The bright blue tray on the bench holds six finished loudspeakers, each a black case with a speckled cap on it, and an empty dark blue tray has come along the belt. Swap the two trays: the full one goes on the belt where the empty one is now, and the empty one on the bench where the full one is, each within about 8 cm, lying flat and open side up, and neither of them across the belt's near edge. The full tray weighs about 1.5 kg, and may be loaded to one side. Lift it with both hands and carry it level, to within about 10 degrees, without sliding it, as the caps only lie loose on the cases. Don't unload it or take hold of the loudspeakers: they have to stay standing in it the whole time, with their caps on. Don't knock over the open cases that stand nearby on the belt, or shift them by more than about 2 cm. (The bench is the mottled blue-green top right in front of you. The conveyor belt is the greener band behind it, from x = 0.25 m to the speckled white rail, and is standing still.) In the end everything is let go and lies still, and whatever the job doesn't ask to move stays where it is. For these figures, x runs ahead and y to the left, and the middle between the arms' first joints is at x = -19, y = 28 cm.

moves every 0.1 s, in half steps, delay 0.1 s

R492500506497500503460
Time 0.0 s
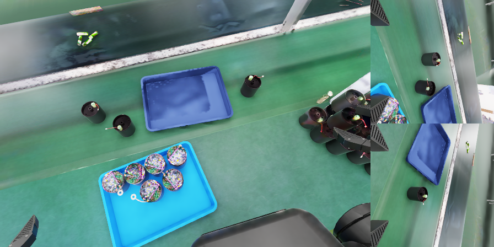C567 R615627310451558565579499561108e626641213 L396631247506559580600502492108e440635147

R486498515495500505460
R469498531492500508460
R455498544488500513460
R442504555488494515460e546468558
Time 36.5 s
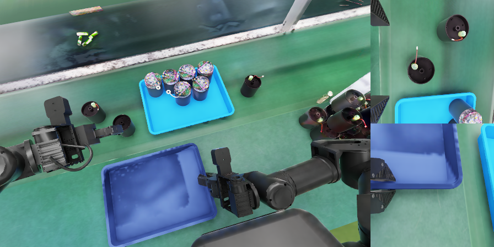C567 R519692273470591527594523527016e621630273 L432655303503593536595486527108e395580203

R497512497
R497508497
R497502497
hold
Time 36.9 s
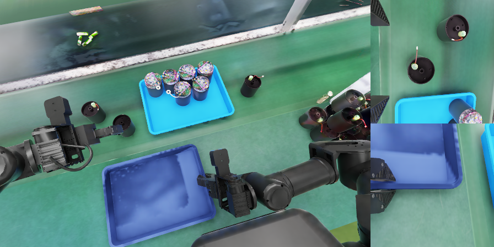C567 R519694273470591527594523526016e621631272 L432655303503593536595486527108e395580203

hold
hold
hold
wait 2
R499500498500500500518
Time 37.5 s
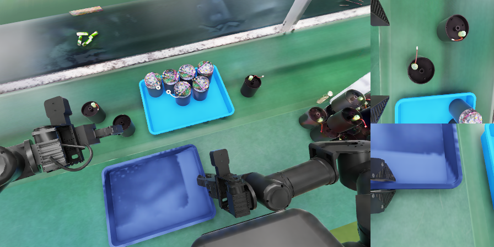C567 R519694273470591527594523527016e620631272 L432655303503593536595486527108e395580203

R499500498500500500518
R500500500500500500516
R504502501501500498507
R504502501
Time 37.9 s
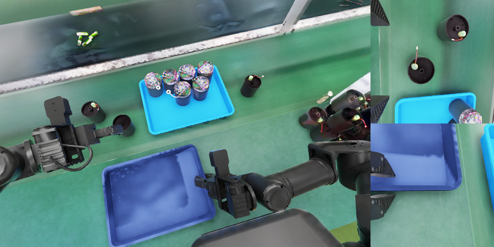C567 R518693273469591527593524527032e620631272 L432655303503593536595486527108e395580203

R504502501
hold
hold
R504494501
R504484501
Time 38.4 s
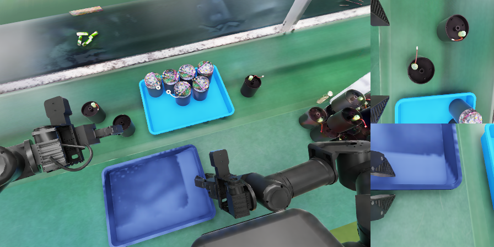C567 R519693273470591527594523527032e620631273 L432655303503593536595486527108e395580203

R505466504
R509454506
R517440515
R525432521
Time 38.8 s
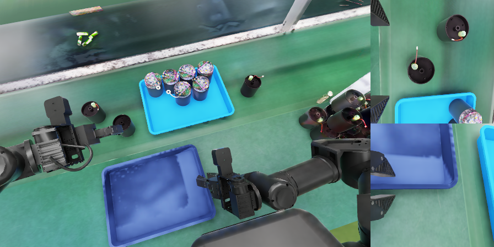C567 R521686273470592526594523527032e623627274 L432655303503593536595486527108e395580203

R539426533502500501540
R547426540502500501540
R549434547503500503540
R549444547504500501540
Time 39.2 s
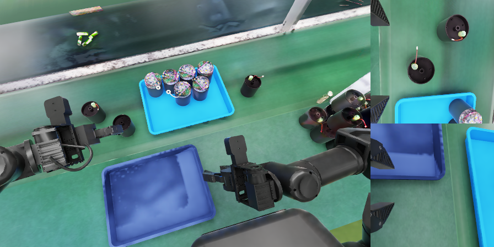C567 R530673279469592525593524527070e632615275 L432655303503593536595486527108e395580203

R543458539504502499538
R532466534504502501527
R516482517502500501514
R507490512502500501505
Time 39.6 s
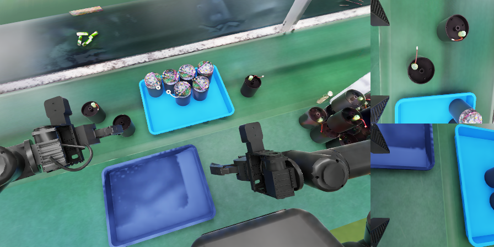C567 R537667285470592527594523527107e639604273 L432655303503593536595486527108e395580203

R499496502
R499496502
hold
hold
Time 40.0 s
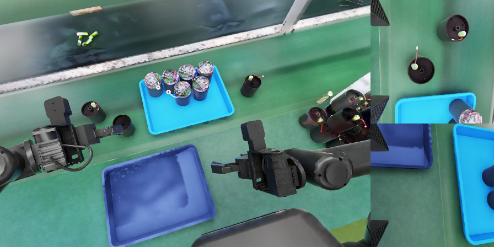C567 R537666284470592527593523527108e640603272 L432655303503593536595486527108e395580203

hold
hold
hold
hold
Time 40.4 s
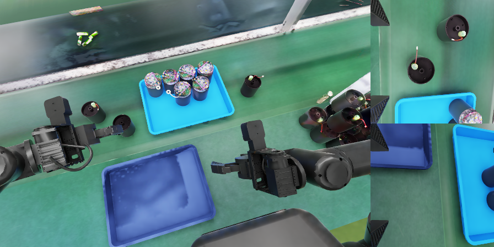C567 R537666285470591527593523527108e640603272 L432655303503593536595486527108e395580203

hold
hold
hold
hold
